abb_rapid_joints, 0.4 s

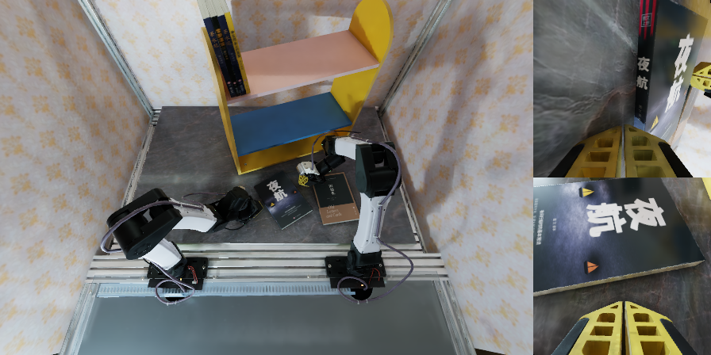R joints 6 124 79 -57 -46 -109, 328 -148 16, -23 69 -68, 94 33 3, 0. L joints -45 93 24 25 7 -83, 217 26 12, 38 -62 -68, 36 -58 73, 0. Camera -112 1 854, 48 0 -87, -1 -100 0
T_ROB_R: MoveAbsJ [6.0,123.7,78.8,-56.8,-45.5,-109.2], vmax, fine, tool0;
T_ROB_R: g_MoveTo 0.0;
T_ROB_L: MoveAbsJ [-45.2,92.5,24.4,25.2,7.3,-83.1], vmax, fine, tool0;
T_ROB_L: g_MoveTo 0.0;

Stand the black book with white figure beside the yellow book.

T_ROB_R: MoveAbsJ [6.4,126.5,76.7,-53.9,-46.0,-108.7], vmax, fine, tool0;
T_ROB_L: MoveAbsJ [-46.0,97.3,23.0,28.3,6.1,-83.0], vmax, fine, tool0;
